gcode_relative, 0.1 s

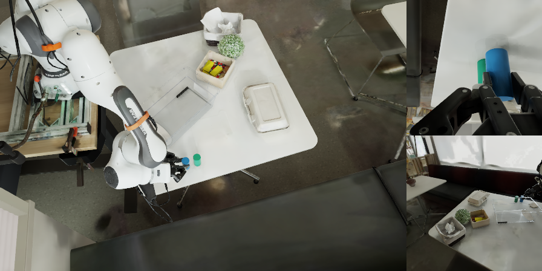R 458 -432 55, 62 34 -71, -45 89 3, 29. Camera 497 -901 1200, 4 45 -89, 99 -12 -2

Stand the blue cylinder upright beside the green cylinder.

G91 G1 X0.3 Y0.1 Z0.4 A0.0 B0.0 C0.0 S0.2
